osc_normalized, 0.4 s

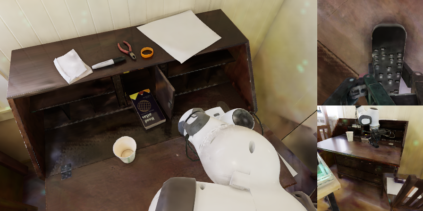R 599 -77 6, 24 13 -96, -94 27 -20, 45. Camera 197 69 837, 55 9 -83, 15 -99 0

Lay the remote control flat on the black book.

[0.003, 0.000, -0.001, 0.000, 0.000, 0.000, 0.89]
